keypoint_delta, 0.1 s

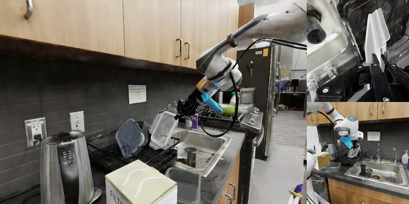R 116 170 713, -65 74 15, -70 -52 -50, 9. Camera 401, 0 12 99, 100 2 0

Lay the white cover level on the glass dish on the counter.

R528457509479486481494492489
